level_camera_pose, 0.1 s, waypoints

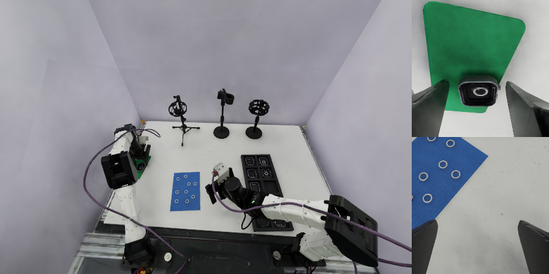R 25 723 339, -56 46 69, 77 0 63, 88. L -403 813 524, 2 100 8, 100 -2 -1, 63. Camera 832, -2 75 66, 100 3 0
R506681335444546569577500563088 L399703381502600508600498499063

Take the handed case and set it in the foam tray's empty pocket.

R506681335444545570578500563088 L399704380500600506600500501062
